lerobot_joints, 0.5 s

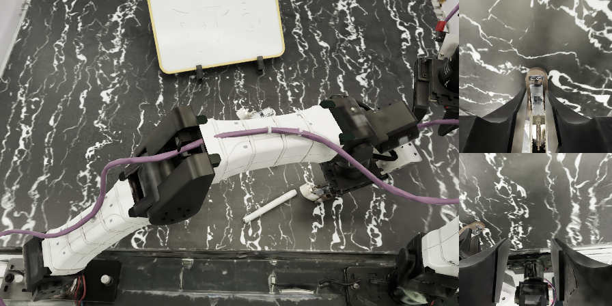R joints -11 95 80 -71 -1 0, 272 -355 131, 7 0 -100, -18 -98 -1, 49. L joints -70 143 129 -55 0 3, 186 -200 36, 12 -33 -93, -96 -28 -3, 21. Camera -108 7 707, 47 0 -88, 2 -100 1
{"right_j1.pos": -10.7, "right_j2.pos": 95.2, "right_j3.pos": 79.9, "right_j4.pos": -71.2, "right_j5.pos": -1.2, "right_j6.pos": -0.1, "right_grip.pos": 55, "left_j1.pos": -70.3, "left_j2.pos": 142.6, "left_j3.pos": 128.7, "left_j4.pos": -55.2, "left_j5.pos": 0.3, "left_j6.pos": 3.3, "left_grip.pos": 23}

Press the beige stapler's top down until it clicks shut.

{"right_j1.pos": -10.7, "right_j2.pos": 95.2, "right_j3.pos": 79.9, "right_j4.pos": -71.2, "right_j5.pos": -1.2, "right_j6.pos": -0.1, "right_grip.pos": 55, "left_j1.pos": -70.3, "left_j2.pos": 132.1, "left_j3.pos": 117.6, "left_j4.pos": -48.9, "left_j5.pos": 0.5, "left_j6.pos": 1.1, "left_grip.pos": 24}
